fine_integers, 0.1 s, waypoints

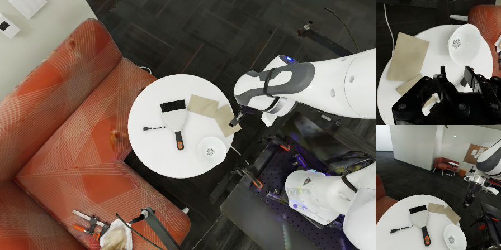R 384 -50 208, 1 40 -92, 3 91 40, 40. Camera 414 239 998, 15 -18 -97, -77 -64 0
38369,-4956,20803,461,30706,6456,3966

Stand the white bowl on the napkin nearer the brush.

38241,-2839,14573,-497,30437,8005,3941
